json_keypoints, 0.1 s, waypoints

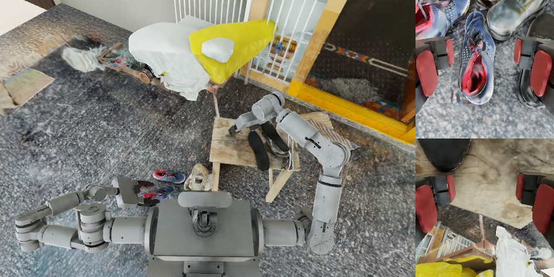R 566 -200 541, 32 14 -94, -36 93 2, 106. L 320 344 123, 22 -53 -82, -92 -39 0, 106. Camera -144 1 1586, 53 -1 -85, 1 -100 2
{"right": {"points": [527.5, -217.5, 653.4, 588.7, -259.1, 539.8, 542.9, -141.7, 542.1]}, "left": {"points": [293.4, 407.0, 221.7, 262.2, 318.9, 123.6, 378.0, 368.5, 123.1]}}

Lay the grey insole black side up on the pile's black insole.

{"right": {"points": [516.8, -222.0, 652.1, 575.0, -263.9, 537.1, 531.4, -145.7, 541.0]}, "left": {"points": [292.9, 406.9, 221.7, 262.0, 319.0, 123.3, 378.0, 368.2, 123.6]}}
